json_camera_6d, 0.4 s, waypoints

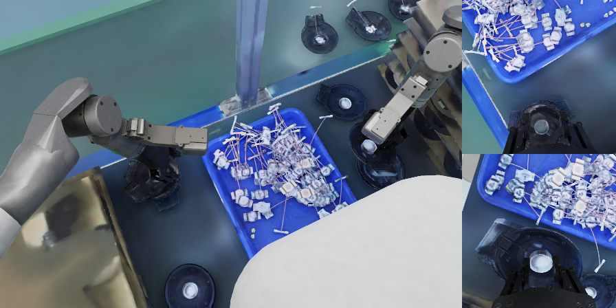R 300 -22 817, -22 60 77, -75 -61 26, 31. L -116 22 780, 37 30 88, -3 95 -31, 41. Camera 895, 0 -36 -93
{"right": {"position": [0.300, -0.022, 0.817], "rotation": [-0.627, 0.515, -0.585, -0.747, -0.612, 0.261], "gripper": 0.031}, "left": {"position": [-0.116, 0.022, 0.780], "rotation": [0.929, -0.089, -0.359, -0.029, 0.950, -0.310], "gripper": 0.041}}

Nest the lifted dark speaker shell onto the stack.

{"right": {"position": [0.364, -0.008, 0.870], "rotation": [-0.469, 0.824, -0.317, -0.883, -0.439, 0.167], "gripper": 0.014}, "left": {"position": [-0.172, 0.039, 0.846], "rotation": [1.000, 0.021, -0.016, -0.025, 0.931, -0.363], "gripper": 0.041}}
